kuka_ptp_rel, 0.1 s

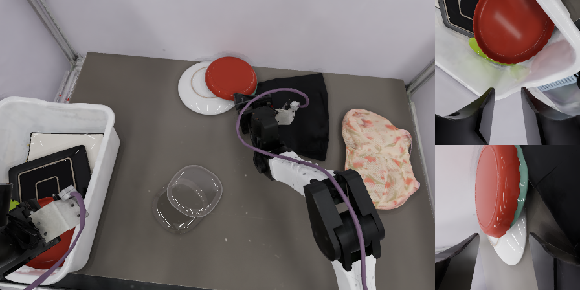R joints 26 141 90 33 15 81, 596 -22 49, 93 17 -32, -27 -29 -92, 64. L joints 1 53 68 -86 -12 53, 138 373 231, 31 22 -93, -70 -61 -38, 35. Camera 124 4 770, 41 4 -91, 10 -99 1

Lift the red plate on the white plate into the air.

R: GRIP(63.6)
L: PTP_REL {A1 0.01, A2 -0.22, A3 -0.17, A4 0.14, A5 0.01, A6 0.01}
L: GRIP(35.8)
